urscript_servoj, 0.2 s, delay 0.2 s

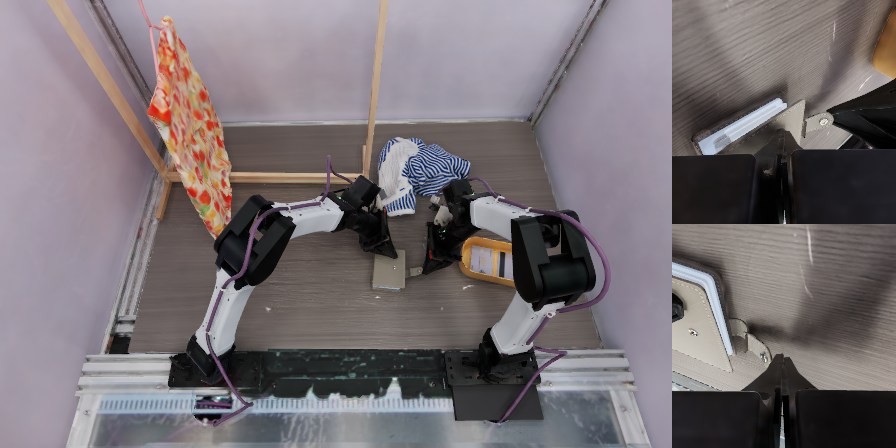R joints 10 100 53 -40 -22 13, 240 -189 25, -1 38 -92, -5 -92 -38, 0. L joints -43 126 84 -15 29 -51, 282 -108 32, 0 -67 -74, -2 -74 67, 0. Camera -169 20 968, 50 1 -87, -1 -100 -2
servoj([0.1699, 1.7396, 0.9254, -0.6907, -0.3834, 0.2348]) # right
rq_move(255) # right
servoj([-0.7581, 2.2024, 1.4608, -0.2695, 0.5059, -0.8854]) # left
rq_move(255) # left

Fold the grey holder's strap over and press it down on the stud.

servoj([0.2574, 1.7166, 0.9876, -0.6919, -0.4524, 0.3383]) # right
servoj([-0.7630, 2.2104, 1.4622, -0.2884, 0.4910, -0.8777]) # left
